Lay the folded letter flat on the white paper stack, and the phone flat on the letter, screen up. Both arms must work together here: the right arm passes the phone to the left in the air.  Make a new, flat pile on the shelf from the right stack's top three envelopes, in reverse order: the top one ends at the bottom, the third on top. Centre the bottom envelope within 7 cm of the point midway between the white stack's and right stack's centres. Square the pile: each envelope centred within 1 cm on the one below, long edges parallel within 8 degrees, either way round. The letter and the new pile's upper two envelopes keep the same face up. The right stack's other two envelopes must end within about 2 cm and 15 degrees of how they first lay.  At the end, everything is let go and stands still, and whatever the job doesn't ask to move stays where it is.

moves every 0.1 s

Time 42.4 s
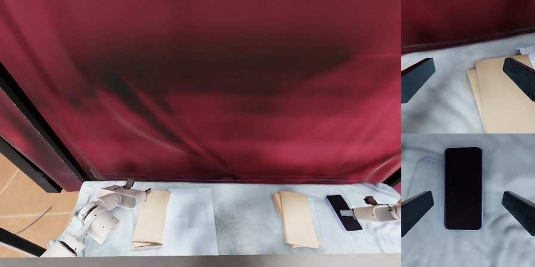C545 R660705336497591541600500508093e676581258 L430702363516576563597501475094e393642249 E500545

L556494496494522501500e504496527
L561492492495525501500e505495530
L563488487496528501500e506493530
L562485480496530501500e506491531
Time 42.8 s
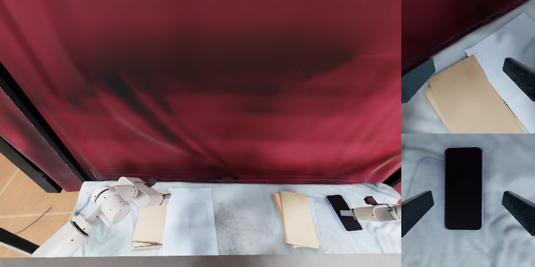C545 R660705336497591541600500508093e676581258 L457698358536581546579500438094e396640261 E500545

L559483475497531501500e506490532
L554482471498531501500e506489531
L549481469498531501500e507488530
L541481467499530501500e507487528
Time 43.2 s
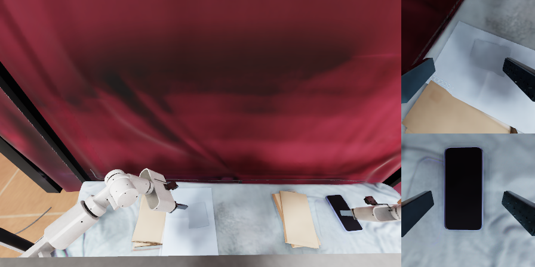C545 R660705336497591541600500508093e676581258 L478692347550583525545499411094e398636273 E500545

L533481468500528500500e505488523
L525484470500525500500e504489520
L519487475500520500500e503491516
L512491481501514500500e502494511
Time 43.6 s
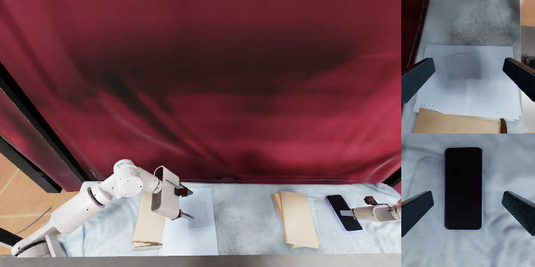C545 R660705336497591541600500508093e676581258 L491684333556583503506500400094e400631282 E500545

L506494489501508500500e501497505
L502498496e501499502
hold
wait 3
R500504500
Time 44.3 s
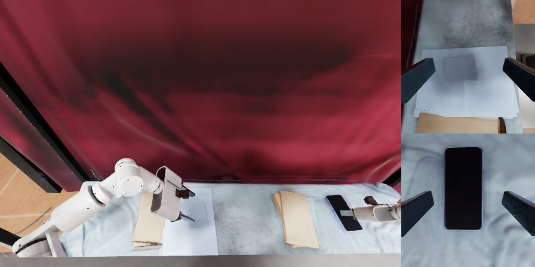C545 R660705336497591541600500508093e676581258 L492683331556583501501500400094e400630283 E500545

R498507500
R498507499
R498506499
R499506500
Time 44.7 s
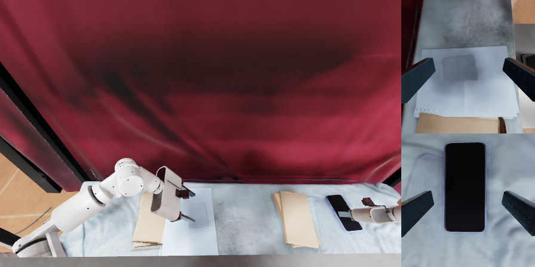C545 R659708336497591540600500508093e675583259 L492683331556583501501500400094e400630283 E500545

R499505500500501500500
R498504500
R499504500
R499504500
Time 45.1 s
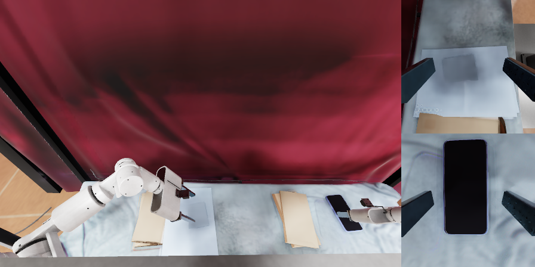C545 R659709336497591541600500507093e674585259 L492683331556583501501500400094e400630283 E500545

R499504499
R499504500
R499504500
R499503500
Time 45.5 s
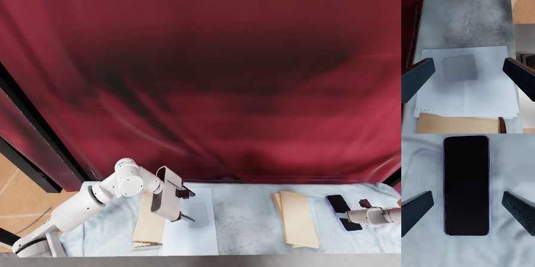C545 R658711336497591540600500507093e674586260 L492683331556583501501500400094e400630283 E500545

R499503500
R499503500
R499504499
R499504499
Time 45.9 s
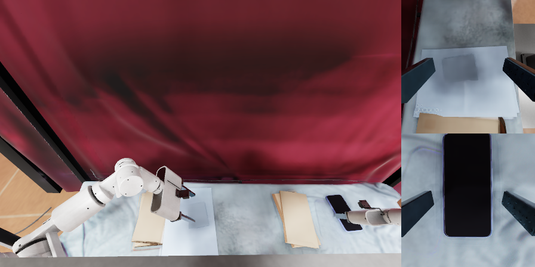C545 R658712336497591540600500507093e673587260 L492683331556583501501500400094e400630283 E500545

R499504500
R499502500
hold
hold
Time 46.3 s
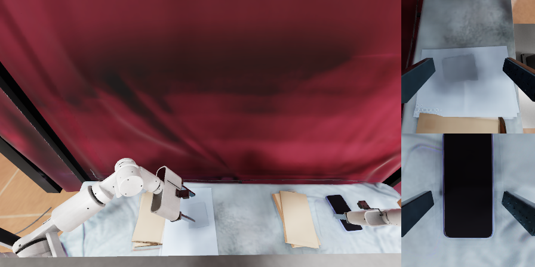C545 R658713336497591540600500507093e673588260 L492683331556583501501500400094e400630283 E500545

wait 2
R501507500
R501513500
R500511499
R500506499
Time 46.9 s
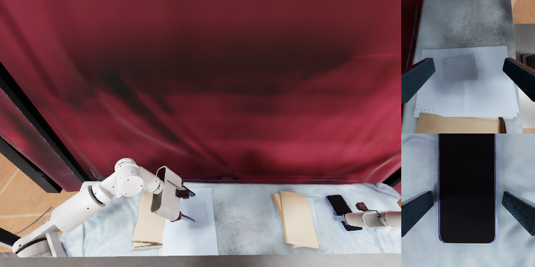C545 R658716336497591540600500507093e672590260 L492683331556583501501500400094e400630283 E500545

R500504500
R500502500500499500466
R500501500500499500466
R500501500500500500477
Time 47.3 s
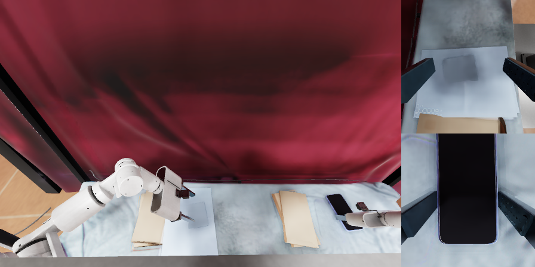C545 R659717336497591541600499508077e671591260 L492683331556583501501500400094e400630283 E500545

R500501500500500500483
R500501500500500500483
R499501500500500500483
R499498500
R499495500
R500491500
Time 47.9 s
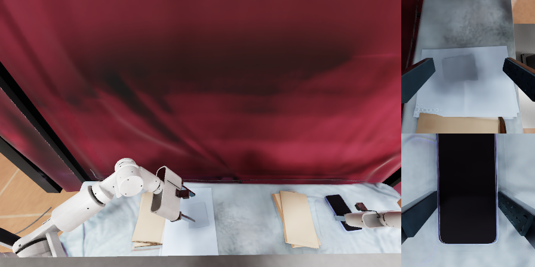C545 R657716336496591540600500508077e672590260 L492683331556583501502500400094e400630283 E500545

R500487500
R501486500
R501487500
R501487501
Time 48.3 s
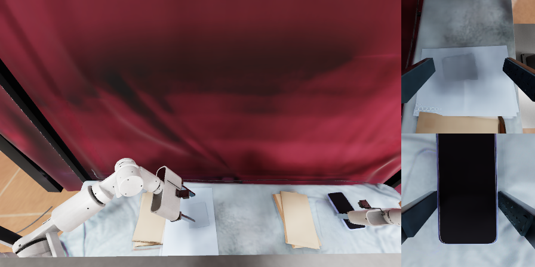C545 R657710335497591540600500508077e674585259 L492683331556583501501500400094e400630283 E500545

R501487501
R501487500
R501486500
R501486501
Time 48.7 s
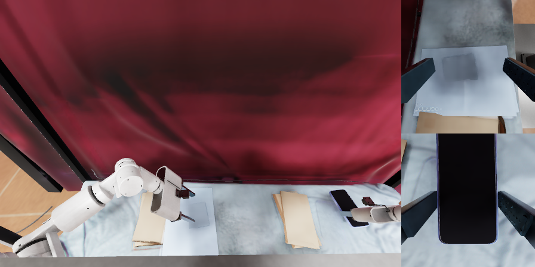C545 R657704336496591540600500508077e676581258 L492683331556583501501500400094e400630283 E500545

R501487501
R501487500
R500490500
R500496500
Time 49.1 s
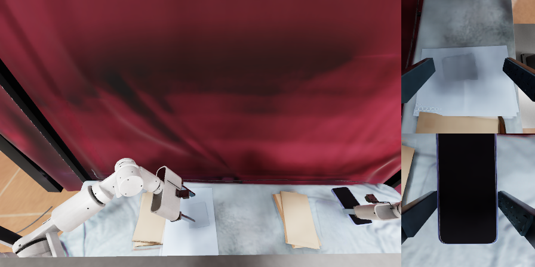C545 R657700336497591540600500508077e677578257 L492683331556583501501500400094e400630283 E500545

hold
hold
hold
R488503502499498501490e498504504
R454509507498490504490e492515514
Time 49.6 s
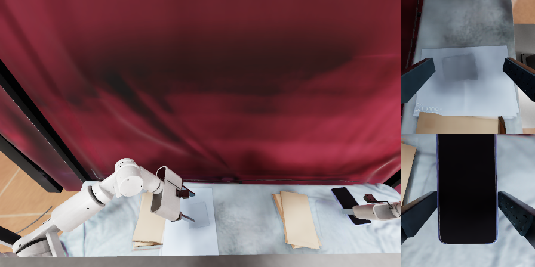C545 R656700336496592540600500509077e677578258 L492683331556583501501500400094e400630283 E500545

R412514511497481507490e484527526
R381512511496474509490e476534536
R365503507497469509490e468534543
R365494501498468509490e463530544
